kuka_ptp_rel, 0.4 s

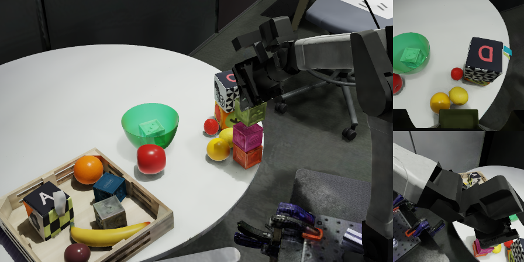R joints -51 109 80 -17 -10 -10, 324 -362 175, 57 -42 -71, -60 -80 -1, 44. Camera 165 562 822, 24 -75 -62, -95 -30 0

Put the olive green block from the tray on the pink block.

PTP_REL {A1 -0.01, A2 0.72, A3 -2.04, A4 2.77, A5 -0.02, A6 0.00}
GRIP(29.9)
